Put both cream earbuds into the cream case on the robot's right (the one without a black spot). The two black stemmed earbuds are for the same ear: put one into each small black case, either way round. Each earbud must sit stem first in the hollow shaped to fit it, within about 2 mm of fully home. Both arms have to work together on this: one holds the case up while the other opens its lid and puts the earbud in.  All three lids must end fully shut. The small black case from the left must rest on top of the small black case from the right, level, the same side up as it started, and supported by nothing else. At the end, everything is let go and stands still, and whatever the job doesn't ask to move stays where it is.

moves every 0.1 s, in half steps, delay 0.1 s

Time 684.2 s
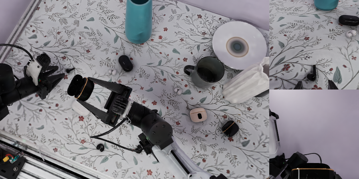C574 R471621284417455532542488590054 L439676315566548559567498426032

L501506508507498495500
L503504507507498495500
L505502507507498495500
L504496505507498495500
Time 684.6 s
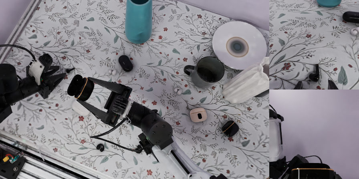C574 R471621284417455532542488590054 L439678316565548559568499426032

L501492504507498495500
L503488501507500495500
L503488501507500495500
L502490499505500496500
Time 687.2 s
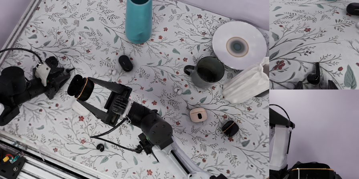C574 R471621284417455532542488590054 L441685318565547559568499426032

L509496514
L508496510
L508496510
L508496510
L508496510
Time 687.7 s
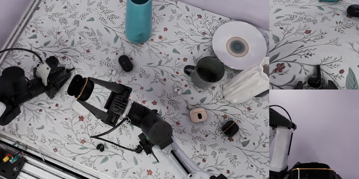C574 R471621284417455532542488590054 L441685319566546560568499426032

L507498506
L503500501
hold
hold
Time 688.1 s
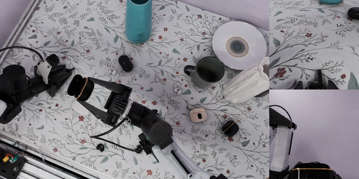C574 R471621284417455532542488590054 L442684320566545560568500426032

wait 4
L503496501
L503498501
L503498501
hold
hold
hold
L501498502502500499495
L501498502502500499495
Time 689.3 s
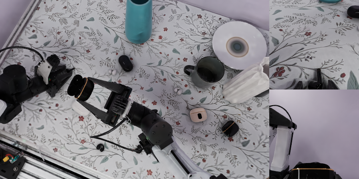C574 R471622284417455532542488590054 L442685319566546560567500426030

L501498502502500499492
L501498502502500499492
L501498502502500499492
L501496502502500499492
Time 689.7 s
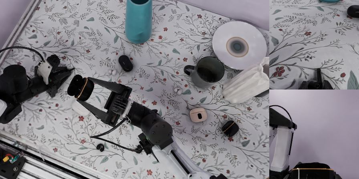C574 R471622284417455532542488590054 L442685319566546560567500426020

L501498502502500499492
L500498500502500499492
L500498500502500499495
L500500500500500500495
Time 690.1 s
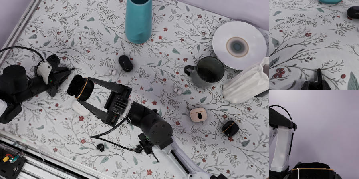C574 R471622284417455532542488590054 L442685320566545560567500426016

L499472498500500500506
L499442498
L499440498
L500428494489492498500
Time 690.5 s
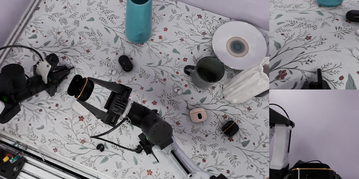C574 R471622284417455532542488590054 L443679320567543561567501426016

L499444479471486498500
L494464472461484500500
L489464470454474496500
L484482470444468498500
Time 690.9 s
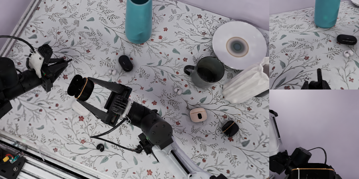C574 R471621284417455532542488590054 L445662319568539562569496427016

L483490461435462497500
L481484462435460497500
L477480462434456495500
L475482462434456495500
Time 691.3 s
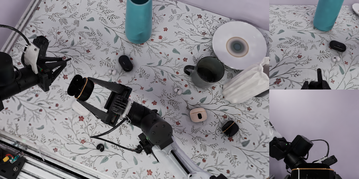C574 R471621284417455532542488590054 L448653315564550559575476439016

L474482461434456495500
L474480459435456497500
L474474459437456496500
L473470457438454496500
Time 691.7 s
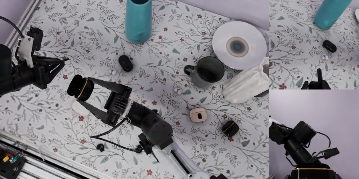C574 R471621284417455532542488590054 L449646311559559555581461456016

L472468455438454496500
L472468455439456497500
L472470455439456497500
L475474456440456499500
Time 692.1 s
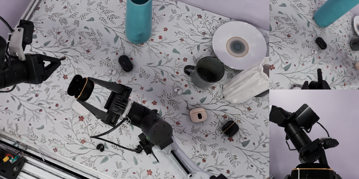C574 R471621284417455532542488590054 L450634307555568548582446482016

L475480452438456500500
L475476452437458498500
L475472452439458497500
L475470450439458497500
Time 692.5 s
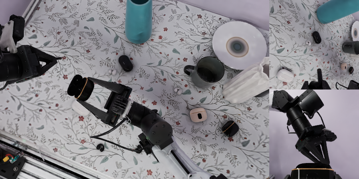C574 R471621284417455532542488590054 L450625303552575541580440509016

L478470446437460498500
L479470444437460498500
L479468444437462498500
L478468442437462498500
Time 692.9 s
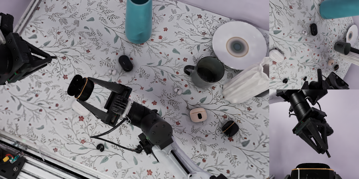C574 R471621284417455532542488590054 L451617300552579533573440531016

R475498507509494507500 L480466441437462498500
R447498514520486514500 L480466441435462499500
R427500521529482519500 L478468442435462499500
R418528516525480516500 L478472442438464500500
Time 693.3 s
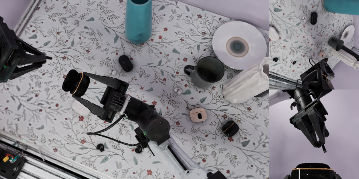C574 R466615287419446523540479589054 L453605295554582521561445557016

R433544508514482508500 L474486448448470503500
R460540502503488503500 L480516458457478510500
R482530503496492500500 L486540469465484515500
R491524505492496497500 L493550477470488518500
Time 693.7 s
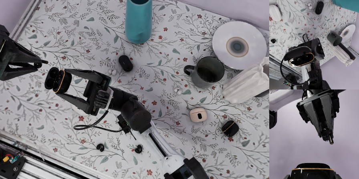C574 R459618287421440513536473589054 L453602291555583513554453569016

R493524505492496497500 L493544481476492516500
R494526507492496497500 L492544484479492517500
R494526507490496497500 L490540485482494515500
R494526507493498498500 L492542484482494515500
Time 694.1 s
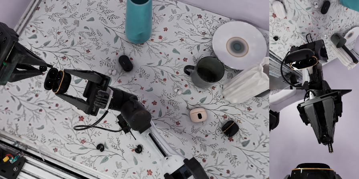C574 R458618287421440512535473590054 L455605290552585509554458573016

R494524507493498498500 L492544486482494515500
R494520507 L494542489484494515500
R497510503 L495540491484494515500
L493534492486494514500
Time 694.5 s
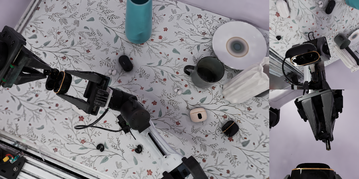C574 R458622288420442514533475591054 L456608289550586506555463574016

R501492497 L489530493488494513500
R501492497 L486524492489494511500
R501492497 L484522491491494510500
R501492497 L484522491491494510500
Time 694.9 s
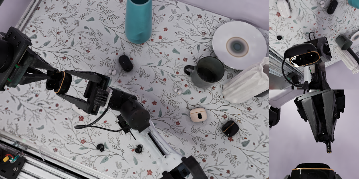C574 R458622288420442514533476591054 L456609289549587505556464575016

R501492497 L484522491491494510500
R501492497 L486516490493494509500
R501492497 L486508492494496507500
R501492497 L486506492496496506500
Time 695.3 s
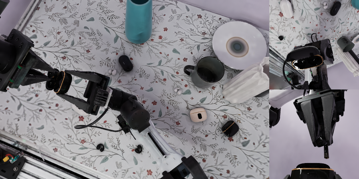C574 R458622288420442514533476591054 L456611289547588503555467577016

R501492497 L489504493
R501492497 L492502497
R502492499 L495500498
R502494499
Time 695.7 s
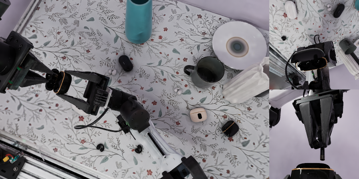C574 R457622288420442514533476591054 L455612288545589502555470578016

R502492499
R502494499
R502494499
R502494499
R502494499
R502494499
R502496499
R502496499
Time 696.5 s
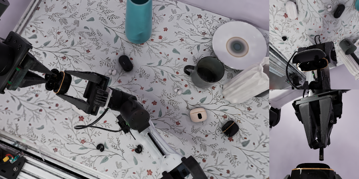C574 R458622288420442514533476591054 L454612288545589503555470578016

R500496500
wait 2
L504506500502498499500
L509514501503494497500
L509512501503494497500
L513502506504494494500
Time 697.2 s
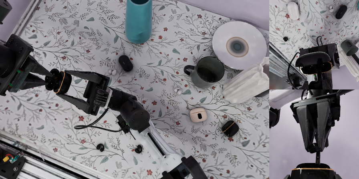C574 R458622288420442514533476591054 L454615287544590502555472579016

L512494510506496493500
L511496511505496496500
L512502508
L511502507
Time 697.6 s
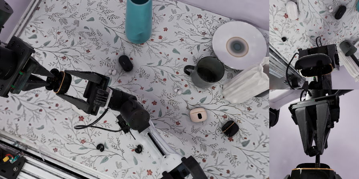C574 R458621288420441514533476591054 L455615287545589504553470579016

L511506507
L508506505
L508506505
L510506505
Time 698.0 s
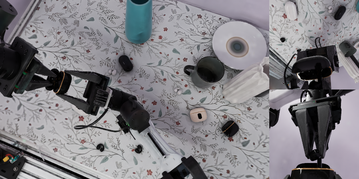C574 R458621288420441514533476591054 L456616288545589504553470580016

L508504505
L507500506
L504498511
L504498516
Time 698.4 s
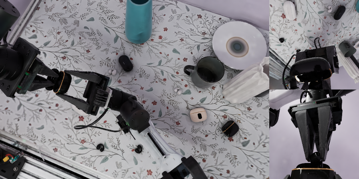C574 R458621288420442514533476591054 L456617288545589505553469579016

L503496520
L505496524
L506496521
L506496521
L508500516
L509504514
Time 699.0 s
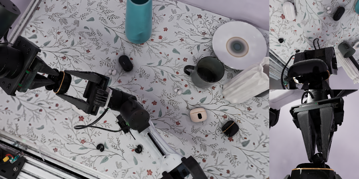C574 R458621288420442514533476591054 L456617289545589505552469580016

L511506513
L511510513
L512514510
L511516507
L509512507
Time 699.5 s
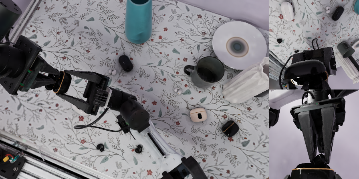C574 R457622288420442514533476591054 L457617290545589506552469580016

R503496497 L508510505
R503496497 L508508505
R503496497 L508508505
R503496497 L508508503
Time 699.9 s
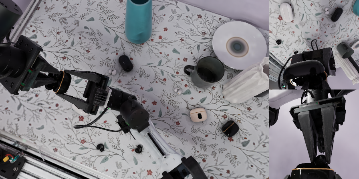C574 R457622288420442514533476591054 L457618290545589507551468579016

R503496497 L507508502
R503496497 L505508502
L505506502
L503504503
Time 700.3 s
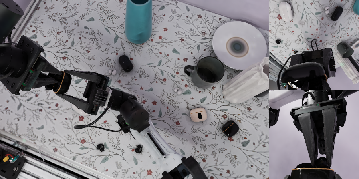C574 R458622288420442514533476591054 L458618290546588506552468579016

L501504504
L501502504
hold
hold
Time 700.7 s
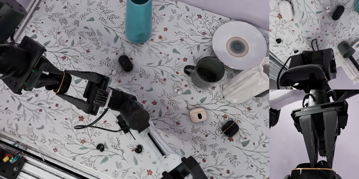C574 R458621288420442514533476591054 L458619290546589504552469580016

L497498503
L497498503
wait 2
L500498500502502499514
L500498500500500500507
hold
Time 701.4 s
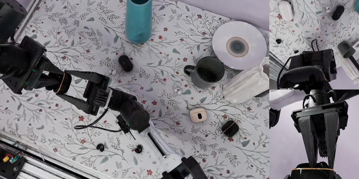C574 R458621288420441514533476591054 L458619290546589505552469579023

hold
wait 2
R499502503
R499502503 L493484498
R499504503 L486472497
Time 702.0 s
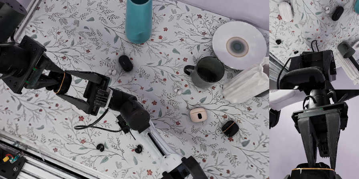C574 R458621288420441514534475591054 L458619291546589505552469579024

R499504503 L479462495
R497506503 L470460494
R496500501498502501500 L455478494492504490500
R494494500 L442496494487508482500
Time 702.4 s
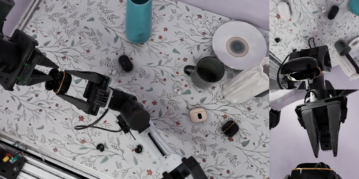C574 R458621287420441513534475591054 L456613291547588507551466579024

R493488498497504503500 L433508491481512473500
R490482497496504506500 L434502484482516464500
R491486499496504506500 L456512487490518467495
R493494503495504504500 L476526488493518477495
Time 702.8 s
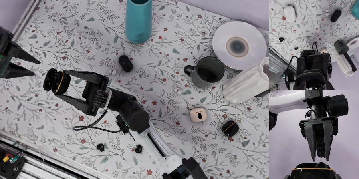C574 R457618287421440513534475591054 L445615294555584501547468582023

R497504508494504502500 L496528489496516484492
R499504509494504500500 L514524491501512487492
R499504509496504500500 L519518495504508488494
R499506509496504500500 L521516494503506490500
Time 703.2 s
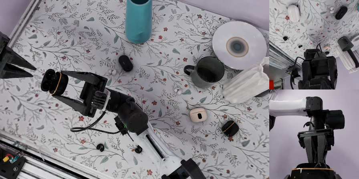C574 R457618286422439513534476591054 L443620294558581495550469581012

R499506509 L519506493503504490500
R498506507 L519506488503504490500
R498504505 L518508487501502491500
R498504501 L518510487499502492500
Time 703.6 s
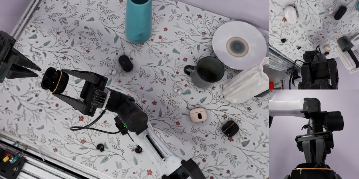C574 R457618287422439516536477590054 L444623294559581496551467579012

R497504499 L517508487499500492500
R499504498 L517510489497500493500
L515508488498500494500
L512502487498500494500
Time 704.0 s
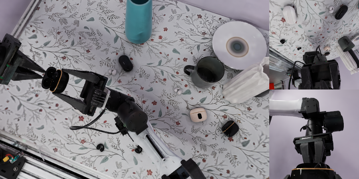C574 R457618287422440516536478590054 L446625294560580495551466579012

L508498488498500494500
L504500488498498494500
L504500488
L504500488
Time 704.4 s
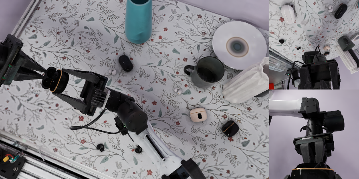C574 R457618287422440516536478590054 L447625294560580496551466579012

L505496490
L503494492
L504498494
hold
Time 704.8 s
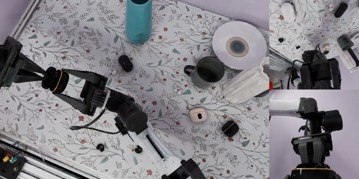C574 R457618287422440516536478590054 L447625293561579496550465579012

hold
hold
hold
hold
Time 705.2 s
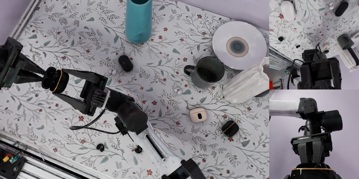C574 R457618287422440516536478590054 L447625292562578495550465580012

L504496499
L509492496
L513488495500502500500
L516486496
L513476499
L511468500
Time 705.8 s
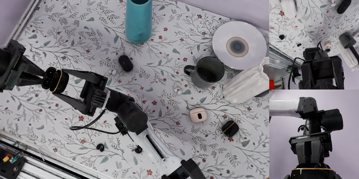C574 R457618287422439516536477590054 L449625291562578494551466579012

R496502501 L510462498
R495506504 L509464496
R495506504 L509472496
R495506504 L507482497
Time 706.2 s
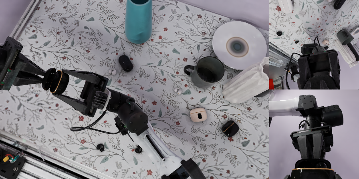C574 R457617287423438515536476590054 L451619290563577495550464579012

R495506504 L506488500
L504490500498498505500
L501492504
L500494504
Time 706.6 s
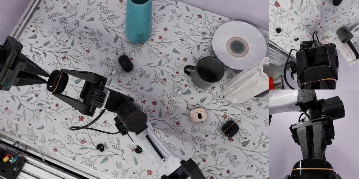C574 R457618287422440516536477591054 L452617289563577495550464579012

L488488507
L476478509
L466472513
L458470514
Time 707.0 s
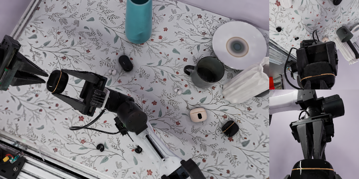C574 R457618287422440516536478591054 L450614289563577495550464579012

L467482510
L479492501498504505500
L489500498497504503500
L492500501
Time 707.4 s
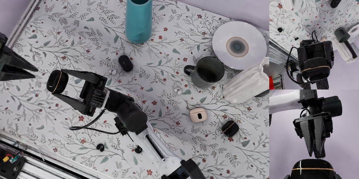C574 R457618287422440516536478591054 L447612290563578496549464579012

L493498505
L494498507
L496498506
L498498505
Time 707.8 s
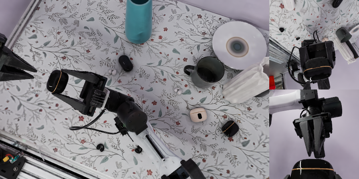C574 R457618287422440516536478591054 L447612290563578495550465579012

hold
hold
hold
hold
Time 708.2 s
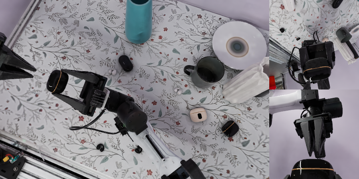C574 R457618287422440516536477591054 L446612290562578494551465579012

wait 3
R528512496491504493500 L506502500509508496540
R556524490481506484500 L512504498519516495540
R568526487476508481500 L514506497525520493539
R585500483484510485500 L516508496529522491515
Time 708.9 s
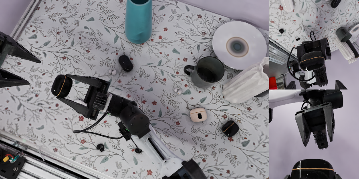C574 R460627285417450523535485593054 L447612291563578495553462576056

R594484484489512487500 L519504493530524489509
R599500480485512484500 L521502492534526487500
R573504483489508487500 L518502495528522489500
R570510482491508488500 L518502495528522489500
